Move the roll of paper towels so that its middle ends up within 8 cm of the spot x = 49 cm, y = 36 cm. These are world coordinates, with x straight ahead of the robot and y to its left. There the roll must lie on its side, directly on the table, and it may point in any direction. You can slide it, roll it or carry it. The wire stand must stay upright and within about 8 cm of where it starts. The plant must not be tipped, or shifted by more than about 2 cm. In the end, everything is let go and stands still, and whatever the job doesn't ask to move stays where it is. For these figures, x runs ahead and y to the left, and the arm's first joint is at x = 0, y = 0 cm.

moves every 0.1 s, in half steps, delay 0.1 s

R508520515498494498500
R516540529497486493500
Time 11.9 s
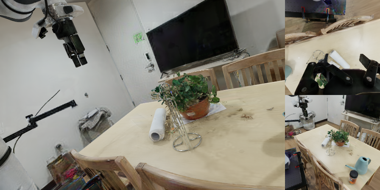C512 R441491418494600506443492582084e364423326

R524562546495480491500
R531574553492474489500
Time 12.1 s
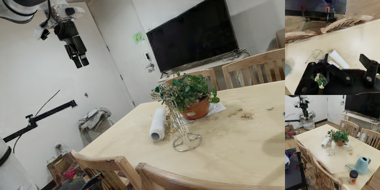C512 R442493420495600505441493581084e365423327

R531574551492474489500
R533574553492474489500
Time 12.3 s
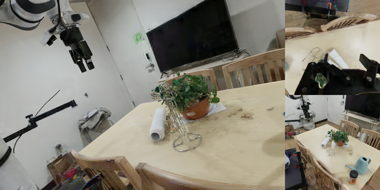C512 R444498424497600504437495577084e368421330

R535572553492472487500
R536572556492472487500
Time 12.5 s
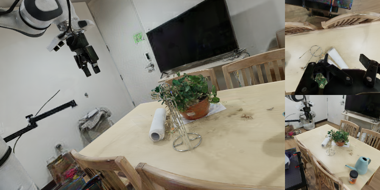C512 R446504428499600502433498574084e372420334

R536574558492472487500
R536574558492470487500
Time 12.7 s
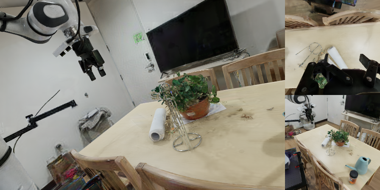C512 R448510432503600500428502569084e375419338

R536574560492470487500
R536572562492470487500
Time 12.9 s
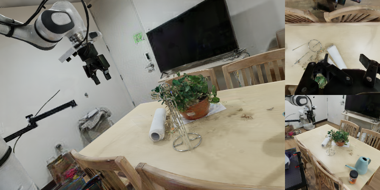C512 R450516436506600498424506565084e379419342

R537570564493470489500
R537570566493472489500
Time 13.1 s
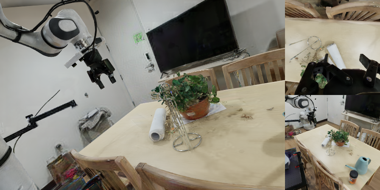C512 R452522439509600497420510559084e383419346

R539570568493472489500
R539570568492472489500
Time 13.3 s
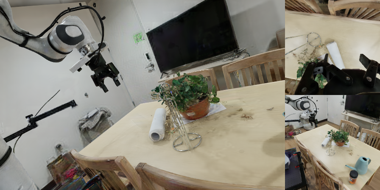C512 R455527443512599496417513554084e388419351

R538570570492472489500
R538572572493472489500
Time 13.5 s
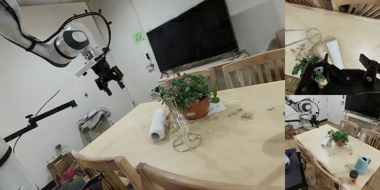C512 R457533447516599495413516547084e392420355

R538572572493474489500
R538574572493474489500
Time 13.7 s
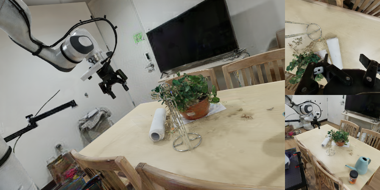C512 R459539451519598494410520540084e397421360

R538574570494476487500
R538576570494476487500
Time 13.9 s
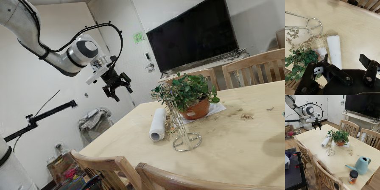C512 R462544455522597493408523533084e402424365

R539578568494476487500
R539580564497484492500
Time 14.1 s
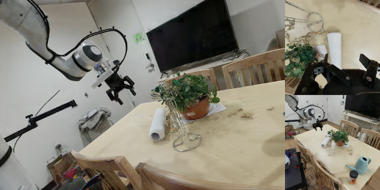C512 R464550459525597493407526526084e406426370

R542582561499490494500
R544584557499494494500
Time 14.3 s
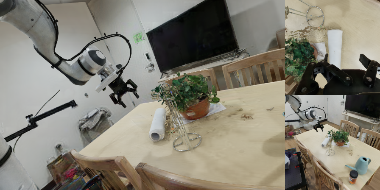C512 R465556463527596493406528522084e411429374

R544580549501496494500
R538574542
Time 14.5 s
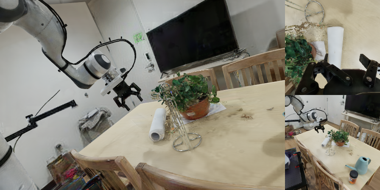C512 R468563466528596493406528520084e415433379

R533562535
R530548531
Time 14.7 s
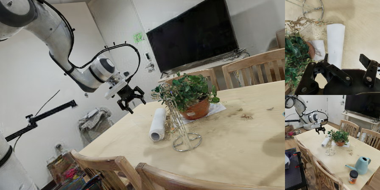C512 R470569467528596494406528519084e418437382

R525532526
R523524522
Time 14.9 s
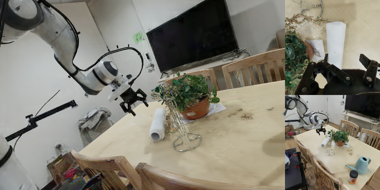C512 R471573469528596494406528519084e420439384

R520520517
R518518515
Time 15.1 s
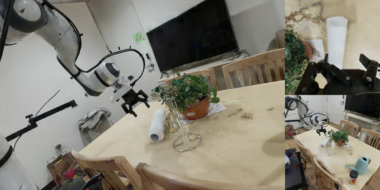C512 R472575469528596494406528519084e421441386

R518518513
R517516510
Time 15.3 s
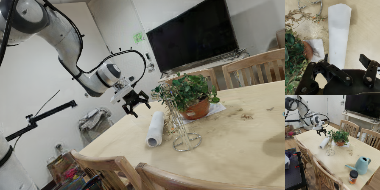C512 R473576470528596494406528519084e421442387

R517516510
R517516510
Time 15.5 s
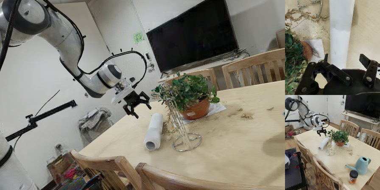C512 R473578470528596494406528519084e422442387

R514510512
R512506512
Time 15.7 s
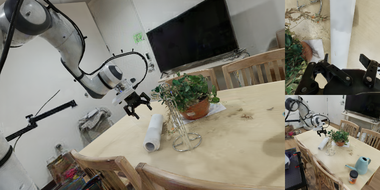C512 R473579470528596494406528519084e422443388

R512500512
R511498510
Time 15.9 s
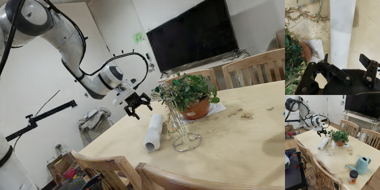C512 R474579470528596494406528519084e423444388

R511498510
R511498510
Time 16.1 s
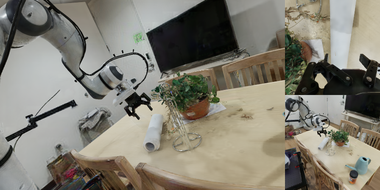C512 R474579470528596494406529519084e423444388

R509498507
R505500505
